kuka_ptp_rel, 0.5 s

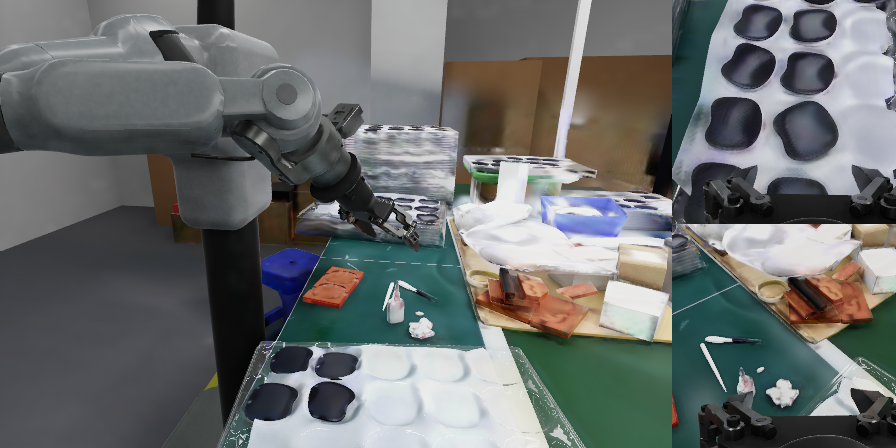R joints 63 -16 -102 131 56 -40 -31, 375 -201 245, 42 57 -70, 80 -60 0, 89. L joints 128 -63 -107 -108 -18 38 64, 113 613 171, 53 0 -85, 0 -100 0, 89. Camera 388 -819 473, -17 94 -31, 98 18 0

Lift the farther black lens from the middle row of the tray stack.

R: PTP_REL {A1 -0.03, A2 0.04, A3 0.05, A4 -0.02, A5 0.05, A6 0.00, A7 0.04}
L: PTP_REL {A1 14.35, A2 3.84, A3 6.94, A4 -6.23, A5 -31.98, A6 3.05, A7 -35.81}
